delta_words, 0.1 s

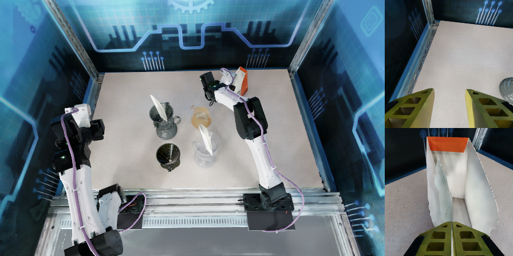R 188 862 728, 67 43 61, 71 -13 -69, 0. L -389 672 402, -15 57 81, 98 0 19, 35. Camera 941, -2 87 49, 100 2 0

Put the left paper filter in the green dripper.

R left 13 up 34 near 15 tipaway 0 L tipaway 0 open 1
